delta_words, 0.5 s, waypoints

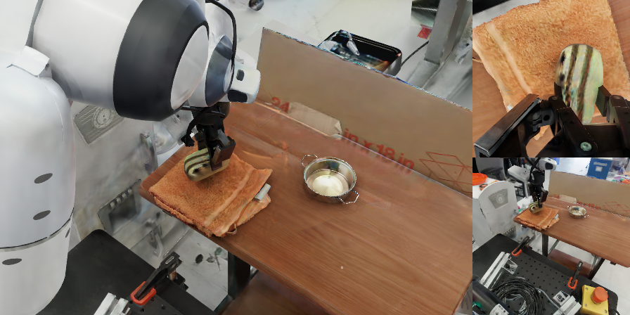R -50 814 763, -2 100 -1, -54 0 84, 41. Camera 890, 0 73 68, 100 0 0

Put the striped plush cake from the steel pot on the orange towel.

R right 4 down 13 near 4 tipaway 1 tipright 1 open 28
